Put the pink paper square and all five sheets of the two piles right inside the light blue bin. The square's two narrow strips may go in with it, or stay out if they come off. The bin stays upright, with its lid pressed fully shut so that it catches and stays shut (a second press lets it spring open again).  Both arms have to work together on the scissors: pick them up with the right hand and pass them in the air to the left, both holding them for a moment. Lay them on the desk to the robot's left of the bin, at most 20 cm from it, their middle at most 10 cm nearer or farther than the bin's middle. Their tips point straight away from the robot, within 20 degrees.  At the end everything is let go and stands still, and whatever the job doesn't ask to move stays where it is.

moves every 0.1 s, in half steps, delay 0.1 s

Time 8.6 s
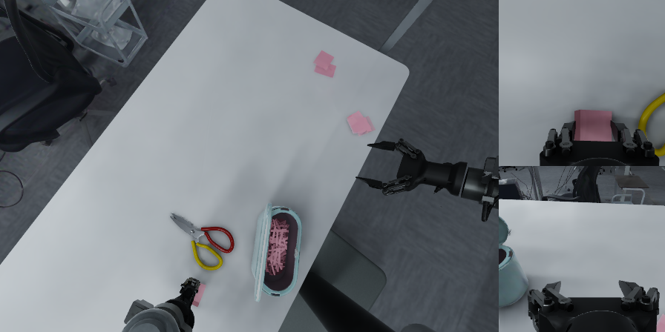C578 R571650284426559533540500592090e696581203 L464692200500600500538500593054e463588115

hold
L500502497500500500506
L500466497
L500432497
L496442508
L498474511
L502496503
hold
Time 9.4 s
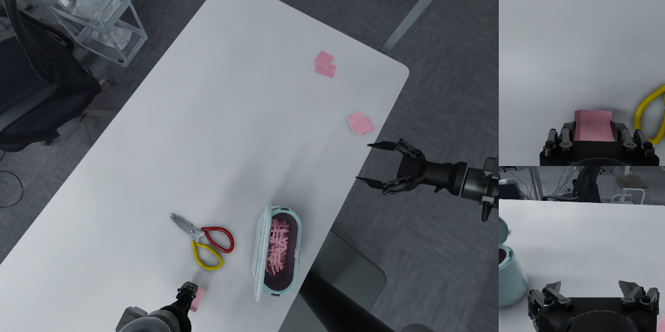C578 R571650284426559533540500592090e696581203 L464684200500600500538500593054e463585113

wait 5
L523486494501498502500
L545474488502496503500
L561466486504498502500
L563466485506500501500
L563468485504500502500
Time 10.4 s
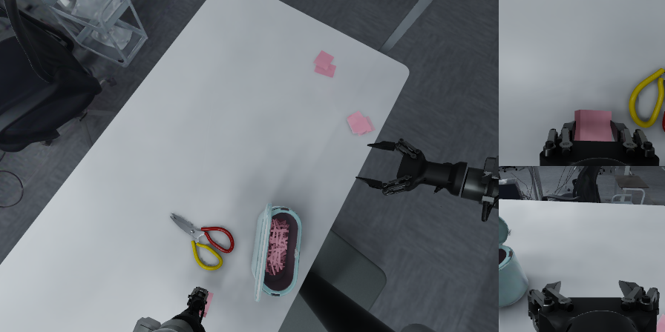C578 R571650284426559533540500592090e696581203 L471679198498600501535500594054e463584110

L562468484504498502500
L565468484
L561468482504498502500
L563468485504498502500
L562468484504498502500e497482492
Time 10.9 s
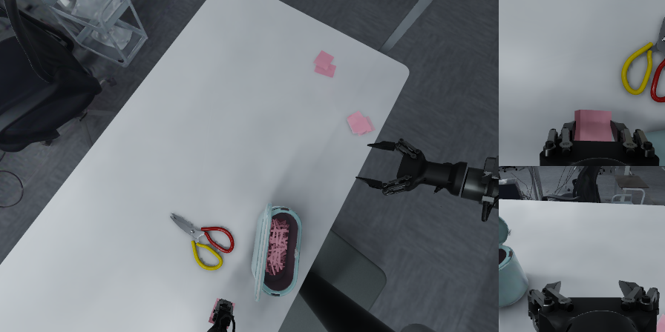C578 R571650284426559533540500592090e696581203 L485671194496600504532497595054e464582104

L562468484504498502500e497480495
L561468482504500502500
L562468481504500502500
L561468482504498502500
L562468484504498502500
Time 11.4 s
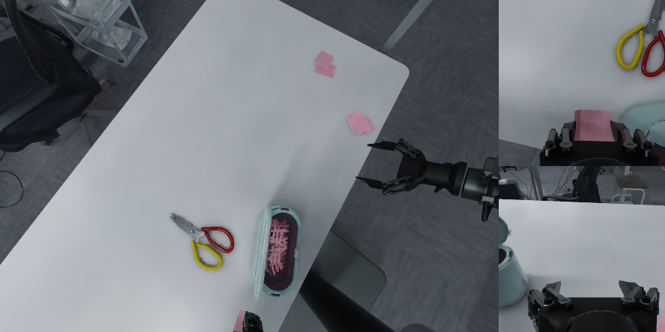C578 R571650284426559533540500592090e696581203 L502662190493599508529494596054e464580104

L561468486504500502500e488484525
L557474509505500504500e480484555
L548480530505498504500
L533490550502498503500
L516498562502498503500
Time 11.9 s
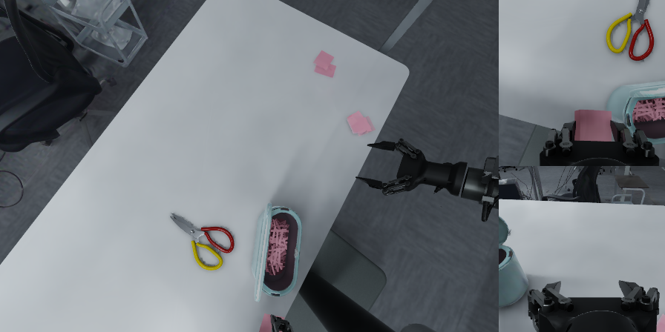C578 R571650284426559533540500592090e696581203 L514656191491599511527492596054e461578112

L506500571505496504500e488488587
L505502570505496504500e491480585
L505504567503498505500
L508504568502496503500
L506502561
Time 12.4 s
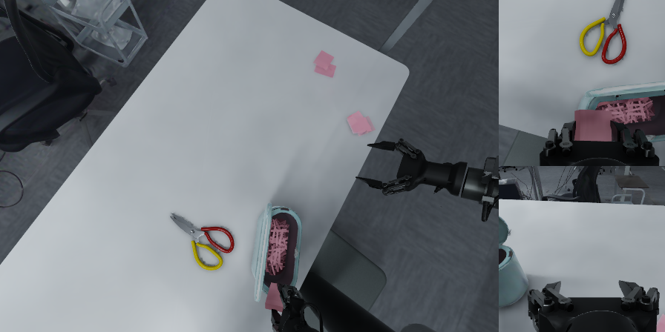C578 R571650284426559533540500592090e696581203 L518656208488598514525489596054e459577135

L505502555504496502500
L502502545e505488545
L501502526e501482529
L497502519
L501502519501498502500
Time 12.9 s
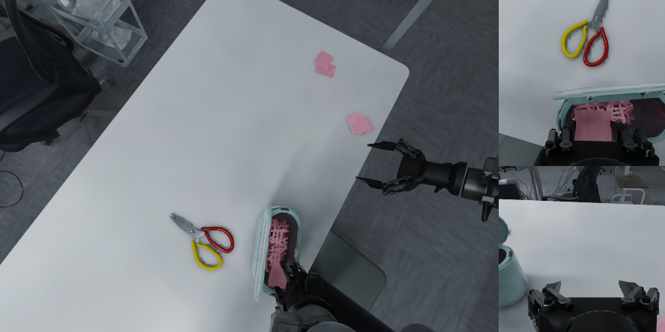C578 R571650284426559533540500592090e696581203 L520656219486598516523488597054e460577147

L503502522
L501502519
L500502517
L500502517501498502500
L500500517
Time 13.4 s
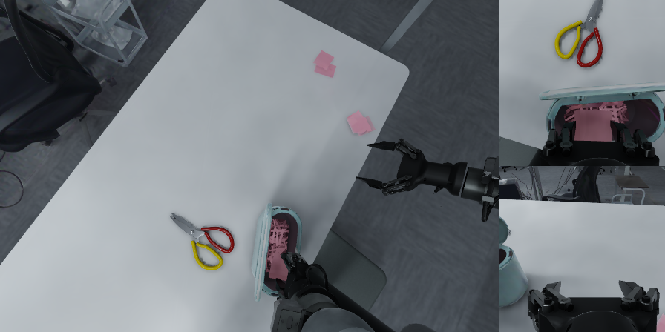C578 R571650284426559533540500592090e696581203 L521656223486598516522487597054e461577151

L499500513
L499500508
L498500504
hold
hold
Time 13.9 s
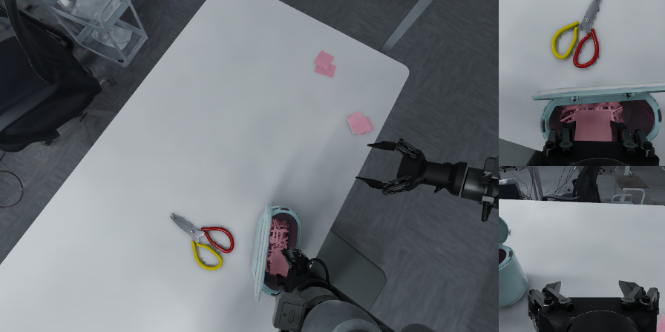C578 R571650284426559533540500592090e696581203 L521656225485597517522487597054e461577154

L502526506
L504550509500502500500
L503566505
L498566504
L497562502
L496554501
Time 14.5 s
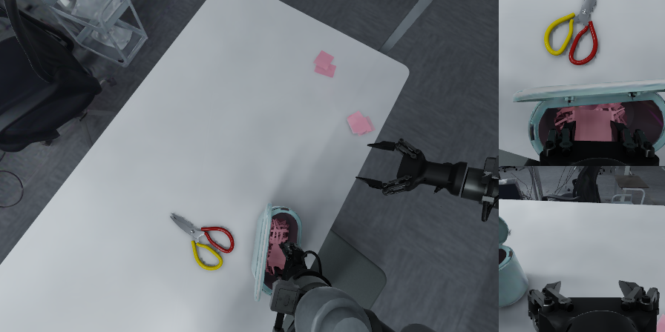C578 R571650284426559533540500592090e696581203 L521668228485597517522486596054e463582154

L496544501
L497526500
L500522500
L500522503
L497524500
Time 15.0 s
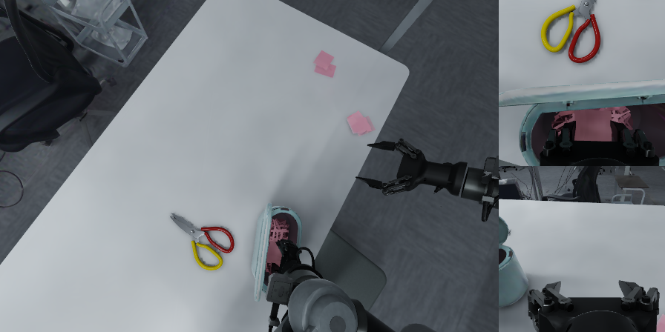C578 R571650284426559533540500592090e696581203 L520675228485597517522487597054e464586154

L497520500
L498518501
L500518500
L500520500
L499514498
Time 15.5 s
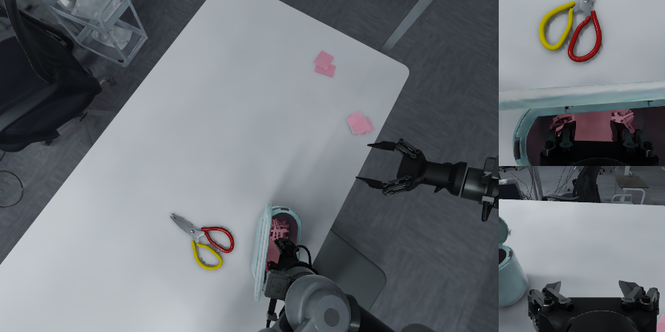C578 R571650284426559533540500592090e696581203 L520679229485597517522487597054e465588154

L499508498500502500514
L500506500500502500514e502510496
L500506497500500500510e502510496
hold
hold
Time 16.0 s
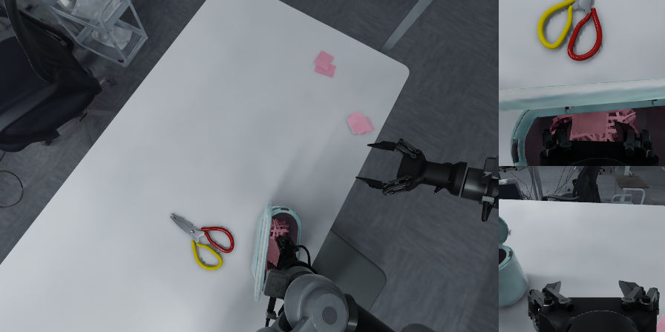C578 R571650284426559533540500592090e696581203 L520681229485597517523487596066e465590154

hold
hold
hold
R500506517499502498460 L505470497
R500510534497504495460 L507440493
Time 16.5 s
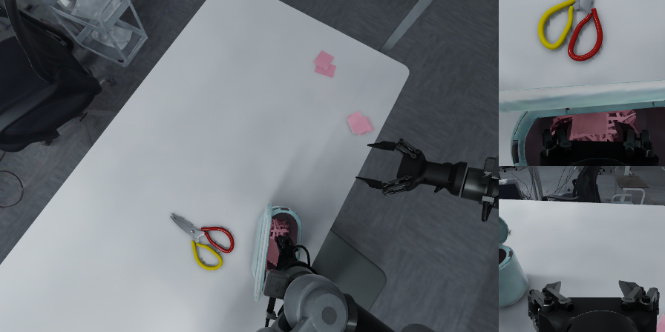C578 R571651285426559533541500591085e696582204 L520680228485598517523487597066e465589154

R500510546497504495460 L508422497
R497504534498502497469 L506446498
R498506536498502497481e503494554 L505446494
R497508541497502495490e504488565 L507436485
R499514544497502492500 L508422490
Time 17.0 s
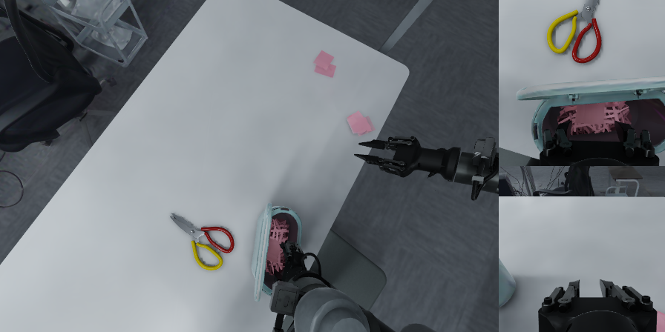C578 R571653293430563533544502590032e696584213 L521666226485598516522487597066e463583153

R497508531 L505446494
R498510543498502497500e498488560 L499470471503502500460
R501518560493504493500e495480584 L493484441503504498460
R502514545497502492500 L497490453500504497460
R496510547498502494500 L497498453500504497462
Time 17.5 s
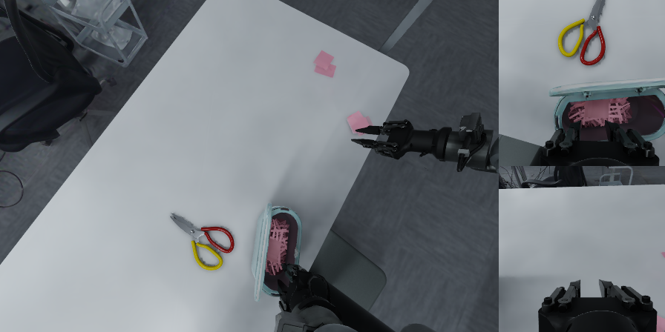C578 R572657304434568532547504588031e695582229 L521656219486597518523485596032e460578145

R497516556494504495500e486478578 L493502441502506496474
R498518574494506492500e480466597 L491504424502506496488
R500522573494504487500 L493504424502506496500
R499522572493504490500 L490504426502506496500
R497518576494506492500e466466585 L486504427501506494500
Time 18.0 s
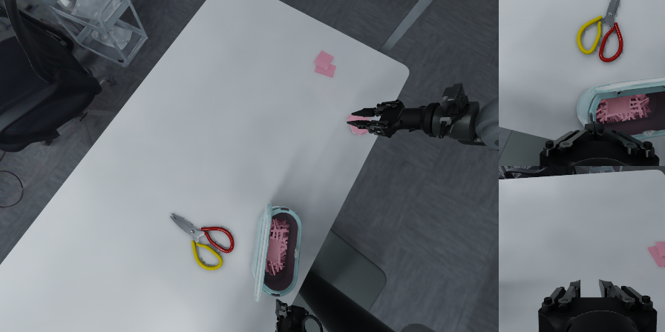C578 R572661319440574531551506586031e691578246 L518656203490597521527482595000e459576125

R498520574493506490500e463456587 L468498440503506493500
R499522572495504489500 L451494454503506493500
R500522573495504489500 L436490481504504495500
R499522572493504490500 L429486503505504497500
R498518574493506490500e447462574 L421484516503502498500
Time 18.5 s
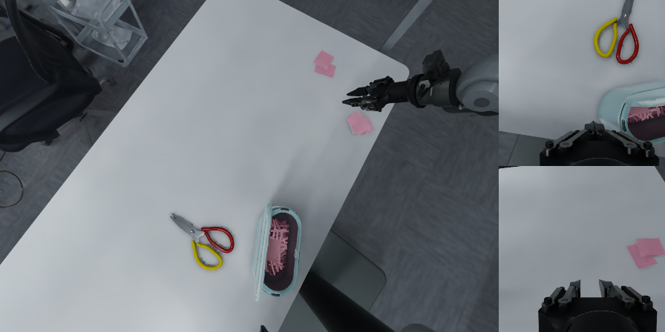C578 R572667336447580529556507582031e682571265 L509655192497597524532478592000e465570097

R498518574493506490500e443460572 L421484519503502498500
R498522574495504489500 L420484522503502498500
R500522573493504490500 L421486519503502498500e511504480
R499522572493506490500 L422484521503502498500e508508487
R500522573494506487500 L423486519502500496500
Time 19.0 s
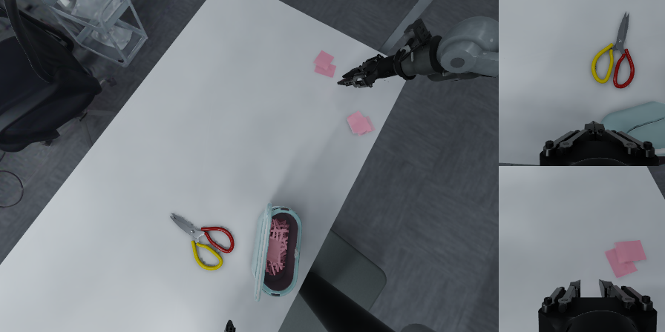C578 R572671354454585526562509578031e668564280 L491652197502596526535475590000e468568090

R499524572494504487500 L449492511
R500522573493504490500 L477496506
R502524572493506490500
R503524574495506489500
R499516544497502492500
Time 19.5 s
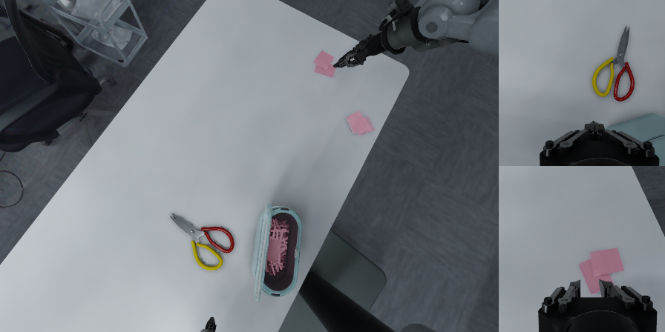C578 R572676371462590522566510574031e649558293 L483650198503596527535474590000e468568090

R501514540497502492500
R503516539494504492500e427494524
R502514548497504492500e420494525
R498508528500500493500 Le504510495
R500506524 Le504510495
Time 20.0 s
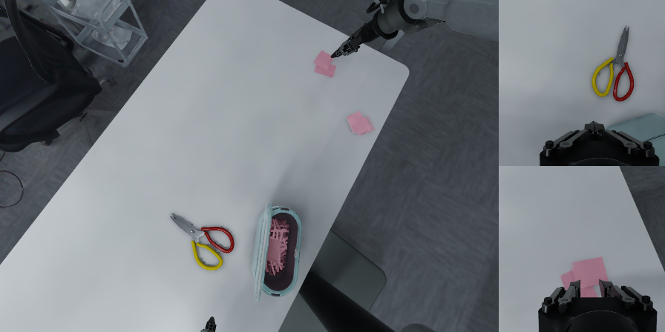C578 R572679381468593520569509572031e633558298 L483650199503596527535474590000e468568090

R502508520498502497500
R503510522
R500508517498502497500
R499506516e457502505
R499504516e457500505
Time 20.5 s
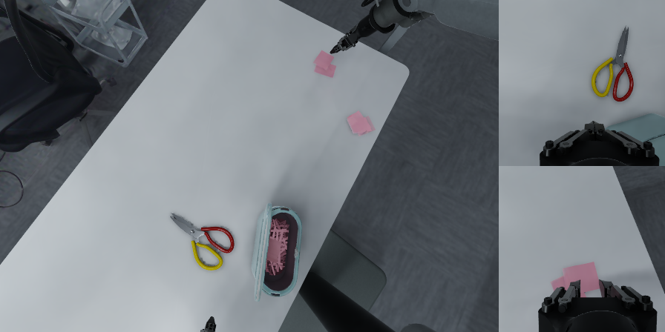C578 R572681386470593519570509571031e625560300 L483650199503596527535474590000e468569089

R503504515499500496500
R500502514
R499504513
R502504506
hold
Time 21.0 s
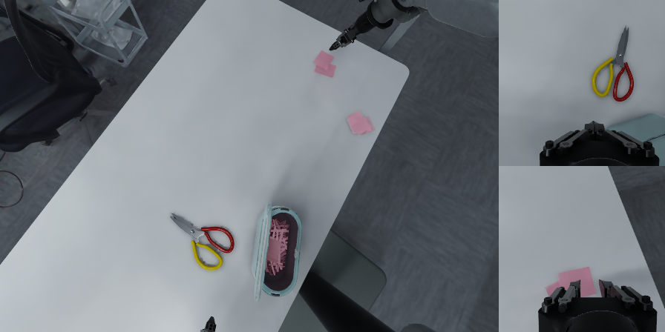C578 R573682389471594518571508570031e619561301 L483650199503596527535474590000e468569089

hold
hold
R498506501
R498510501
R498514501499500498500
R498514501
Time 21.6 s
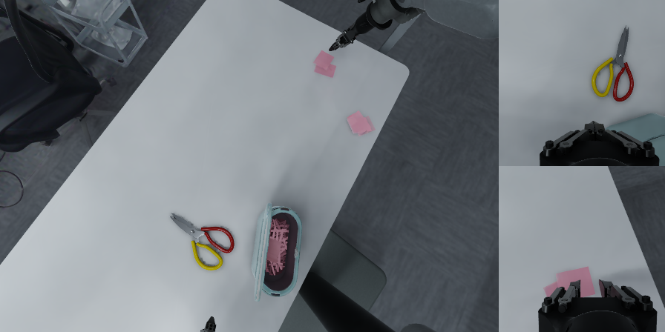C578 R573683389471594518571508570031e618562301 L483650199503596527535474590000e468569089

R497514502
R498512501e478504500
R500512503e478504500
R505514504
R501512504
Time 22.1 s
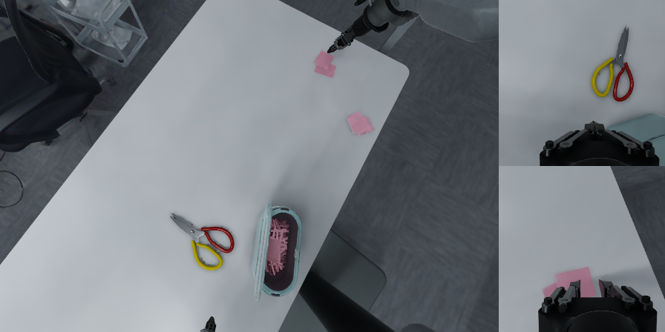C578 R572686390471594518571508570031e613564301 L483650199503596527535474590000e468570089

R500514503
R498514501
R498512501
R500510500
R498508501
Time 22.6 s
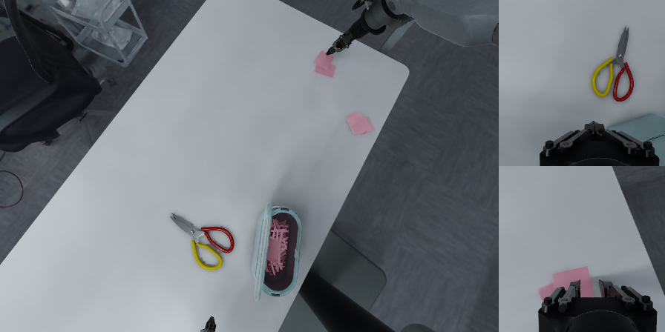C578 R572689390472594518571508570031e611567301 L483650199503596527535474590000e468570089

R498506501e484502499
R498506501e483500500
R504506502
R501506502
R500506500
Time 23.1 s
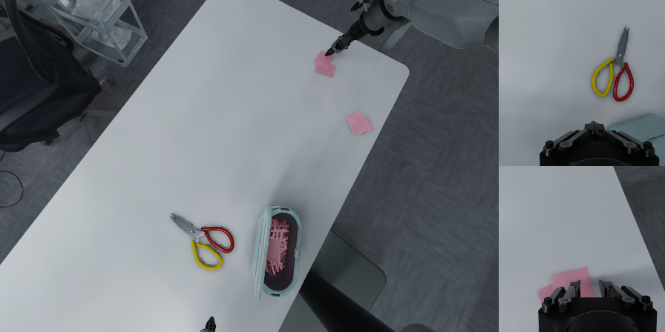C578 R572691390472594518571508570031e609569301 L483650199503596527535474590000e468570089

R500506500
R500506500
R500506500
R500506500
R500500500
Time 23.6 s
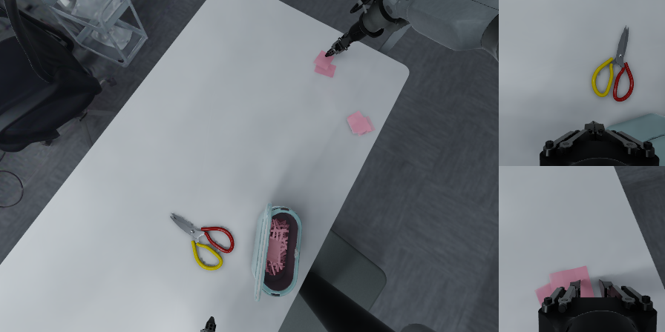C578 R572692390472594518571508570030e608570301 L483650199503596527535474590000e468570089

R500500500
hold
hold
R500500500500500500470
R500500500500500500470
R502500499500500500480
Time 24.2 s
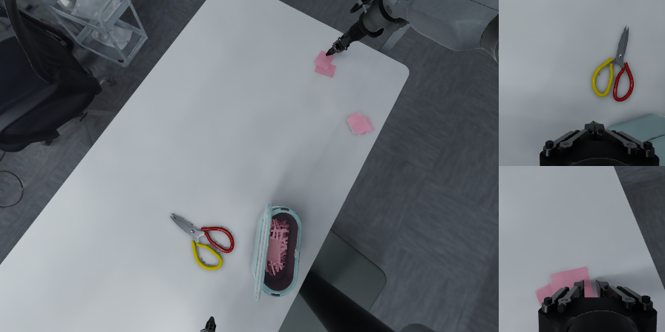C578 R572692390472594518571508570014e608570301 L483650199503596527535474590000e468570089

R502500499500500500493
R500500500500500500493
R501500502500500500493
hold
hold
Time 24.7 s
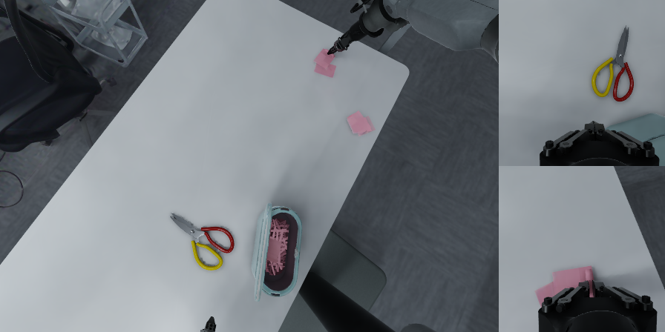C578 R572692390471594518571508570008e609568301 L483650199503596527535474590000e468570089

R492458479
R483416458
R462394436
R455402422
R467442442
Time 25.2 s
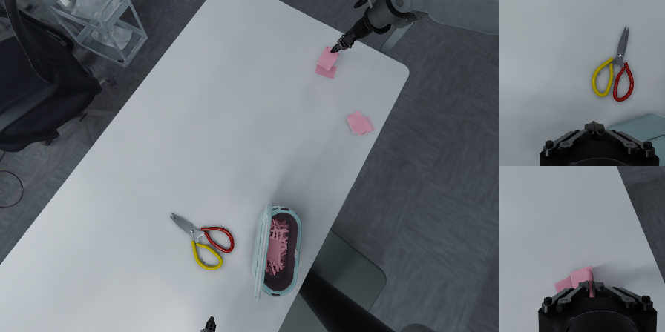C578 R571681384474595519571506570008e617553301 L483650199503596527535474590000e468570089

R480472478e513472494
R502496499e496490498
hold
R494498499
R494498499
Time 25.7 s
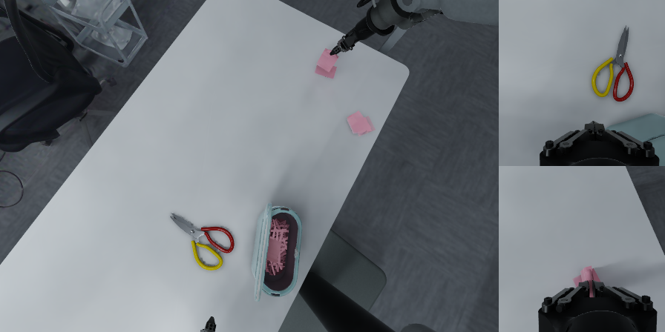C578 R567674377472594518571508570008e623545299 L483650199503596527535474590000e468570089

hold
hold
hold
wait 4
R493494473500498500493
R485486447500494500493
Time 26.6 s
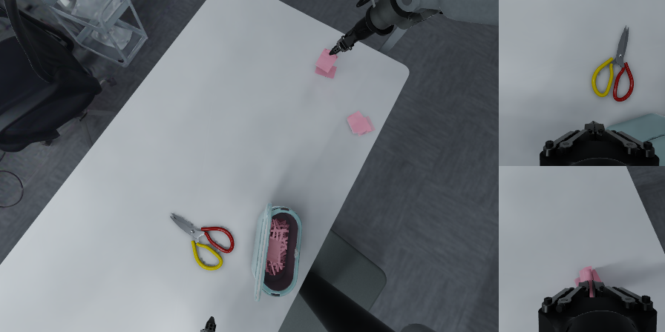C578 R567673376472594518571508570008e623545299 L483650199503596527535474590000e468570089

R476482431500492500493
R476480431501492502493e521460485
R475480430501492502493e514458485
R481480431500492500493
R475478432500492500493
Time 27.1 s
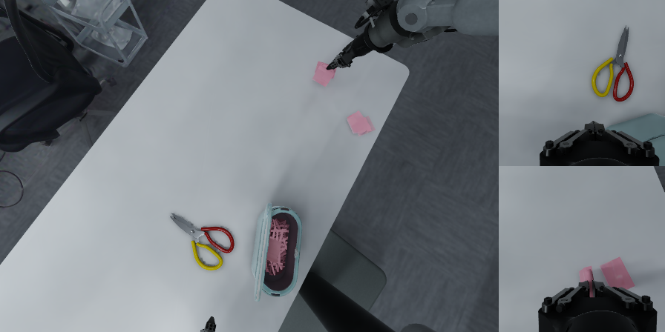C578 R562670360471594517566507575008e629536296 L483650199503596527535474590000e468570089

R477480433500492500493
R476480431500492500493
R476480431501492502493e512472486
R475480430501492502493e511474488
R481482431500492500493
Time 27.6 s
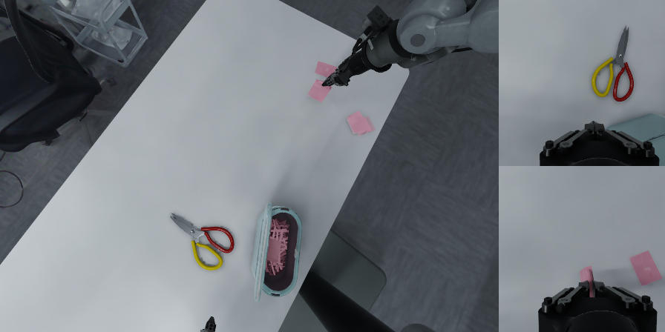C578 R556665343470594516561506579008e634530293 L483650199503596527535474590000e468570089

R476480431500492500493
R476480431500492500493
R475480430500490500493
R476482431500492500493
R477482433501492502493
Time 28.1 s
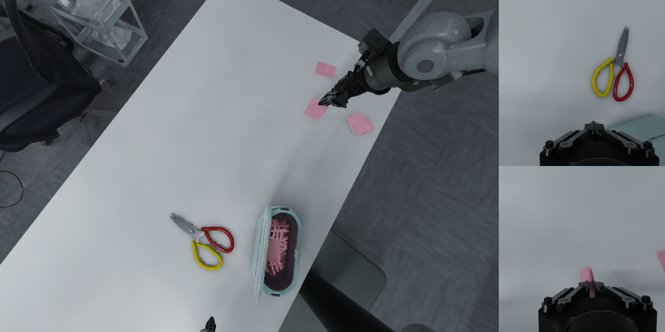C578 R551661326469594514556506583008e636526290 L483650199503596527535474590000e468570089

R476482431501492502493
R478482430500492500493
R478480430500490500493
R476480431500490500493
R476480431500492500493
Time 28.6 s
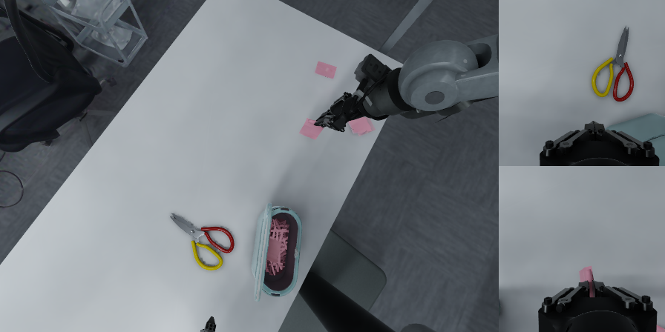C578 R546657310468594512550506586008e636522288 L483650199503596527535474590000e468570089

R475480432502492499493
R476480431503490500493
R478482430501490502493e486488498
R480484429500492500493
R476482431502492499493
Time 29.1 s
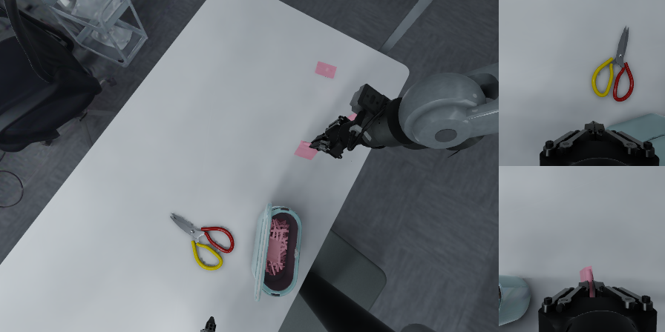C578 R541652293467594511545505589008e633518287 L483650199503596527535474590000e468570089

R478482430502490499493
R478484430500490500493
R478484430500490500493
R478486430502490499493
R480486429502490499493
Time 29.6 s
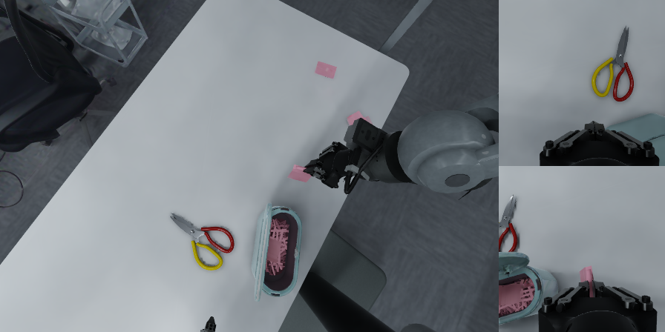C578 R535648276466594509539505592008e625514287 L483650199503596527535474590000e468570089

R480490429502490499493e460492501
R480492429502490499493e455496502
R480496426499492498493
R480498426499494498493
R480500429502494499493
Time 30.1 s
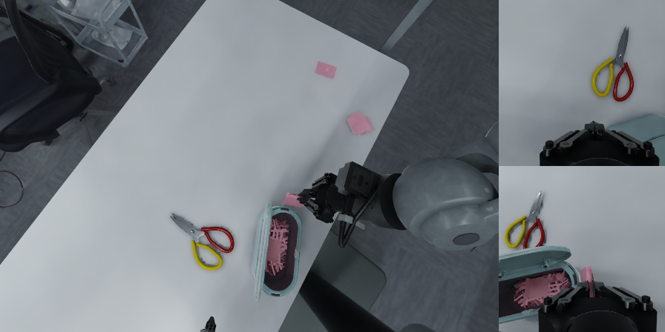C578 R530645261466594508534504594008e615512286 L483650199503596527535474590000e468570089

R480504426502492499493e433510503
R482506425502492499493e434518507
R481506423499494498493
R484518428499492498493
R482530437500492500493e423538505
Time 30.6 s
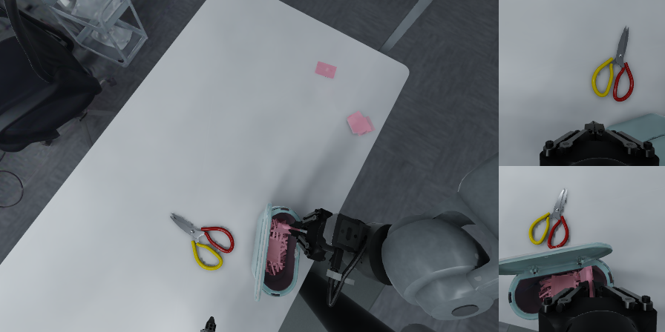C578 R524646242466594507530504595008e597514286 L483650199503596527535474590000e468570089

R494554460e435562519
R498570480
R504574495
R505564497
R506550498e479554515
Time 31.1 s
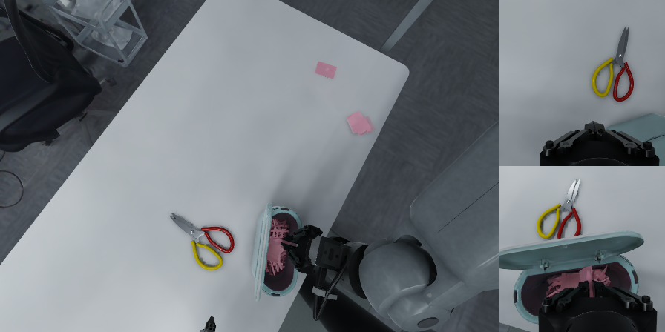C578 R522659236465594506528504596008e583525288 L483650199503596527535474590000e468570089

R504530499e494542516
R502524499
R497522500
R498524501
R500522500
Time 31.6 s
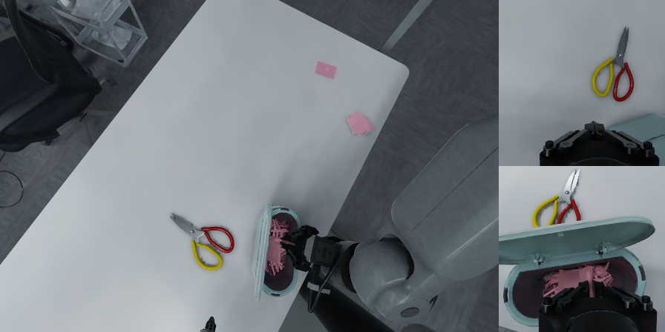C578 R523666236466594506528504596008e580532290 L483650199503596527535474590000e468570089

R500518503
R498516501e497520507
R498516501e497520507
R500516500
R500510503
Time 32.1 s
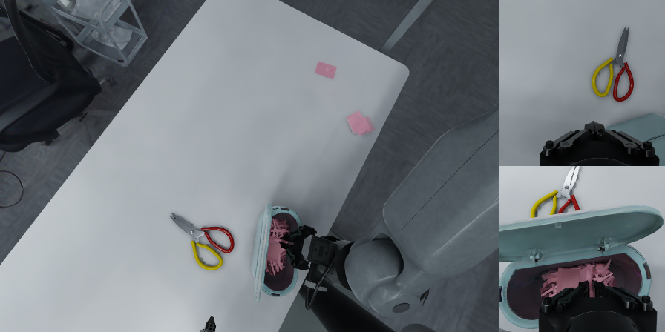C578 R523670236466594506527504596008e578536290 L483650199503596527535474590000e468570089

R500506503500500500525
R497504502500500500525
R498502501500500500520
R498502501500500500506
hold
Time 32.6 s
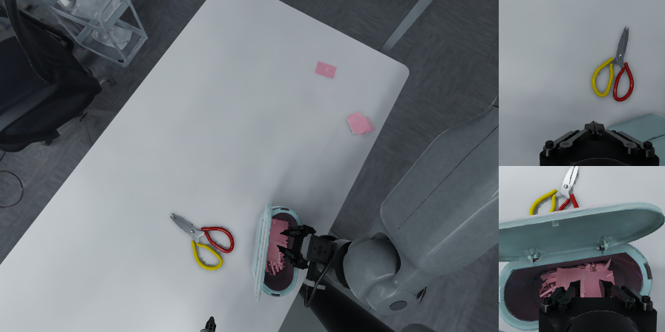C578 R523671236466594506528504596031e578537291 L483650199503596527535474590000e468570089

hold
hold
hold
hold
hold
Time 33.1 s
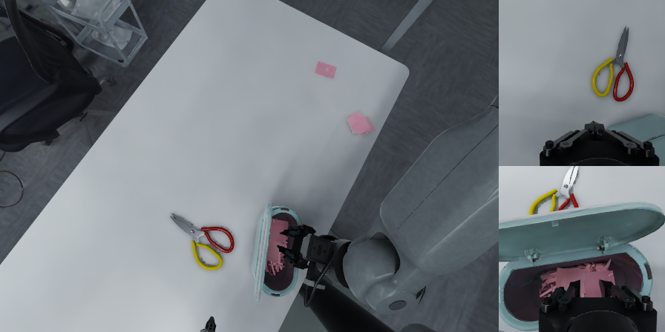C578 R523671236466594506528504596031e578537291 L483650199503596527535474590000e468570089

hold
hold
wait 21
R512454499
R525410497
R522414524500510503500
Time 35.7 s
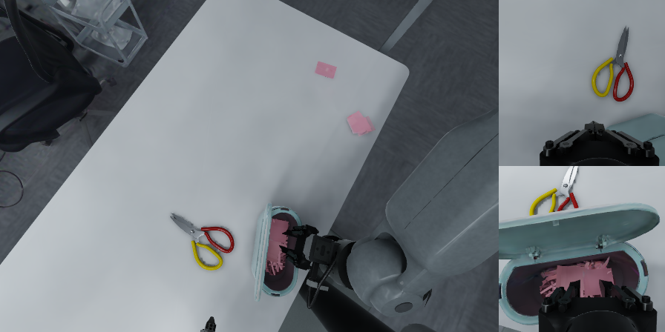C578 R525666236467594506528504596031e581535291 L483650199503596527535474590000e468570089

R515444553498518501500e601482522
R516474572499524498500e596506526
R510488574497524500500
R510496574497524500500
R511498575497526500500
